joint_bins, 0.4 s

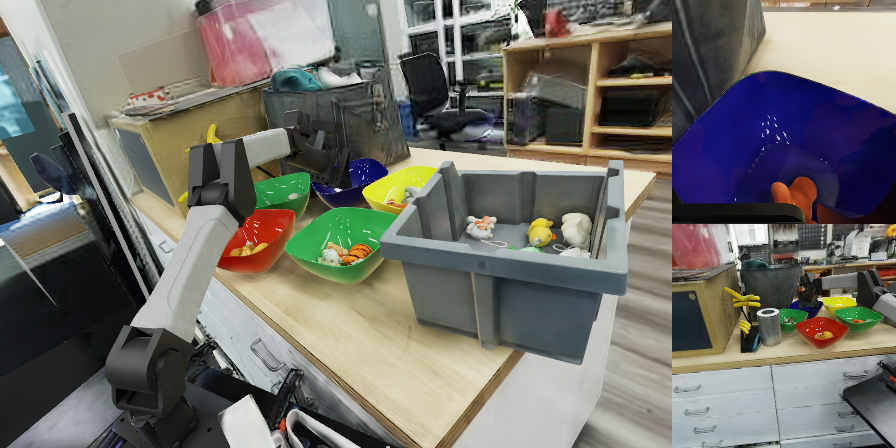R joints 13 157 147 -31 22 21, 659 96 58, 76 -22 -62, -30 -95 -3, 61. Camera -103 -418 437, 71 52 -46, 48 -85 -22

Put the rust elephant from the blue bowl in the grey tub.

127 139 129 138 127 128 213
